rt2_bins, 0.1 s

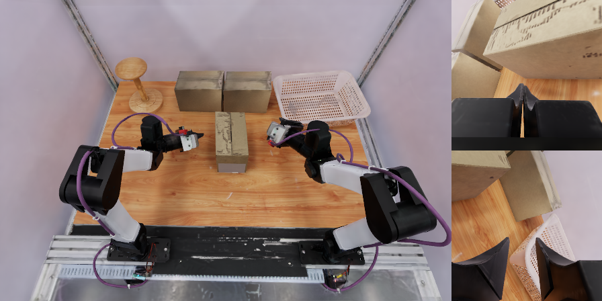R 406 -155 158, 76 61 -21, 51 -37 77, 39. L 385 126 118, 41 -88 -22, -78 -22 -58, 0. Camera -117 14 859, 51 2 -86, 2 -100 -2

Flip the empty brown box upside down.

0 124 133 121 120 115 147 137 127 127 124 132 110 122 255
